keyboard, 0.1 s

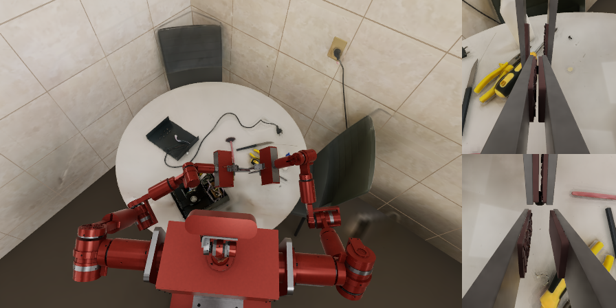R 128 1135 581, -52 82 24, -6 -31 95, 14. L 105 1114 571, 85 48 21, 6 30 -95, 1. Camera 1225, 2 86 51, 100 -3 0

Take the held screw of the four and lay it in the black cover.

R> x1 L> a7 r19 w6 x1
